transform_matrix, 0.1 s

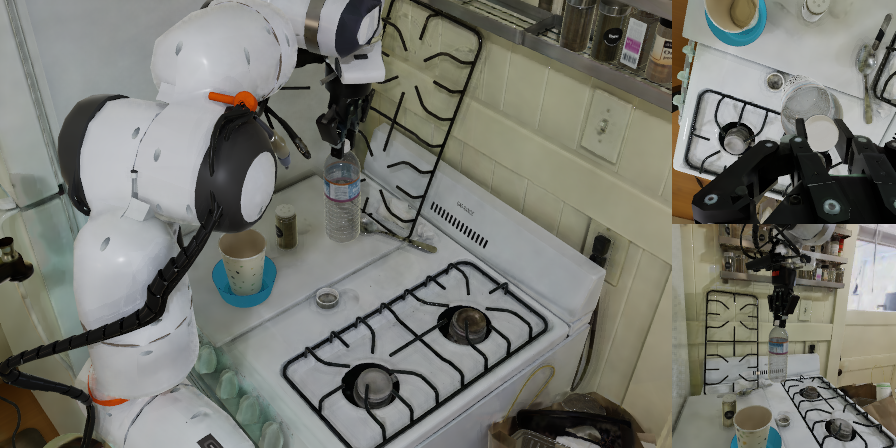R 536 194 348, -2 6 -100, 99 14 -1, 27. Camera -265 -505 1084, 57 51 -65, 67 -75 0
matrix: -0.144 0.989 -0.022 0.536 0.987 0.145 0.065 0.194 0.067 -0.012 -0.998 0.348; gripper: 0.027

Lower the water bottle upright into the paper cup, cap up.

matrix: -0.155 0.988 -0.016 0.498 0.984 0.156 0.084 0.228 0.085 -0.003 -0.996 0.373; gripper: 0.015
